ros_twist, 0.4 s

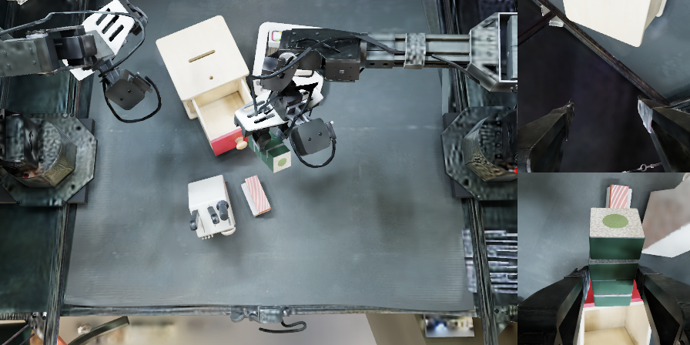R -15 -1 168, -33 12 -94, -45 85 27, 37. L 163 236 257, 59 -30 -75, -35 74 -57, 52. Camera -282 14 964, 26 1 -97, -1 -100 -1

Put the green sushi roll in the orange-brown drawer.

right_twist: {linear: {x: 0.069, y: 0.069, z: -0.003}, angular: {x: -0.07, y: 0.22, z: -0.28}}
right_gripper: {position: 0.031}
left_twist: {linear: {x: 0.002, y: 0.007, z: 0.003}, angular: {x: -0.02, y: 0.01, z: 0.00}}
left_gripper: {position: 0.052}
